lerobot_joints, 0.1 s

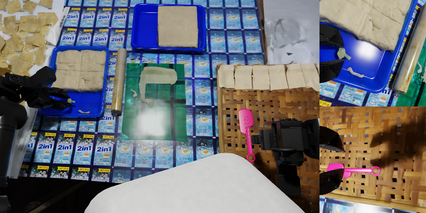R joints -3 -79 21 -137 43 -37 87, 268 -335 154, 17 -25 -95, 5 97 -24, 36. L joints -18 42 -10 -78 -22 17 -80, 468 375 44, 14 -39 -91, -95 -32 -1, 25. Camera 155 17 871, 32 -1 -95, -4 -100 0
{"right_j1.pos": -2.8, "right_j2.pos": -79.2, "right_j3.pos": 21.2, "right_j4.pos": -136.6, "right_j5.pos": 42.9, "right_j6.pos": -36.5, "right_j7.pos": 87.5, "right_grip.pos": 39, "left_j1.pos": -18.4, "left_j2.pos": 41.6, "left_j3.pos": -9.9, "left_j4.pos": -77.6, "left_j5.pos": -22.0, "left_j6.pos": 16.7, "left_j7.pos": -79.7, "left_grip.pos": 27}

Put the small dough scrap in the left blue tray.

{"right_j1.pos": -2.8, "right_j2.pos": -79.2, "right_j3.pos": 21.2, "right_j4.pos": -136.6, "right_j5.pos": 42.9, "right_j6.pos": -36.5, "right_j7.pos": 87.5, "right_grip.pos": 39, "left_j1.pos": -19.9, "left_j2.pos": 39.2, "left_j3.pos": -11.3, "left_j4.pos": -71.7, "left_j5.pos": -22.6, "left_j6.pos": 14.1, "left_j7.pos": -76.8, "left_grip.pos": 0}
